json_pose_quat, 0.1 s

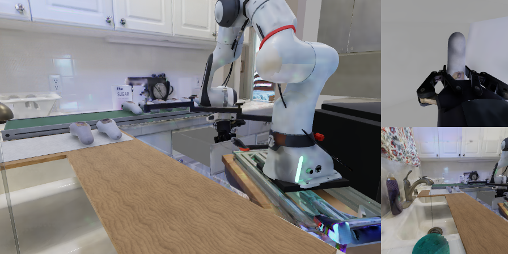R 46 -442 -149, 1 38 -92, -39 85 35, 59. Camera 400 591 237, -16 -96 -22, -99 17 0
{"arm": {"position": [0.046, -0.442, -0.149], "rotation": [0.046, -0.195, 0.961, 0.190], "gripper": 0.059}}

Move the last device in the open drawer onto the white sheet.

{"arm": {"position": [0.044, -0.445, -0.090], "rotation": [0.049, -0.196, 0.961, 0.191], "gripper": 0.019}}
